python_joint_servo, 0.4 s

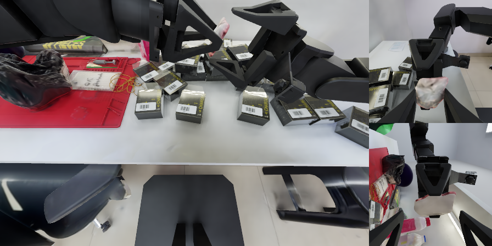R joints -82 55 102 -122 7 -26 -22, 437 -46 193, 3 97 25, 1 -25 97, 74. L joints 94 -44 -91 121 94 -13 -15, 429 -21 204, 0 -97 -25, -100 0 0, 35. Torso joints 140. Base. Camera 220 24 299, 49 0 -87, 0 -100 0
right.servo_j([-1.427, 0.964, 1.775, -2.126, 0.130, -0.456, -0.382])
right.gripper.move(0.074)
left.servo_j([1.643, -0.776, -1.580, 2.118, 1.638, -0.230, -0.267])
left.gripper.move(0.035)
torso.move(0.140)
base.move(0.000, 0.000, 0.000)

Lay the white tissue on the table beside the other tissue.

right.servo_j([-1.426, 0.929, 1.753, -2.129, 0.134, -0.430, -0.346])
left.servo_j([1.645, -0.775, -1.579, 2.119, 1.638, -0.229, -0.266])
left.gripper.move(0.031)
